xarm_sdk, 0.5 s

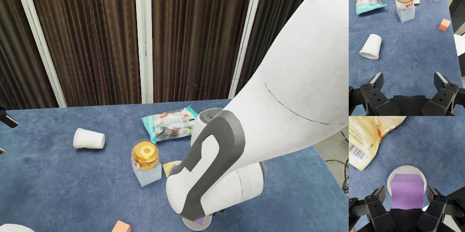R 295 -102 55, -2 2 -100, -48 -88 0, 70. L 398 384 222, 4 -50 -86, -100 -8 0, 85. Camera -57 -3 722, 73 -5 -68, -4 -100 3
right.set_servo_cartesian([294.7, -102.0, 54.9, -179.8, 1.7, -28.4])
right.set_gripper_position(702)
left.set_servo_cartesian([398.0, 383.8, 222.1, 179.9, -30.4, -85.3])
left.set_gripper_position(849)

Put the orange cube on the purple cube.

right.set_servo_cartesian([280.1, -52.3, 107.5, -180.0, 0.0, -27.8])
right.set_gripper_position(704)
left.set_gripper_position(850)
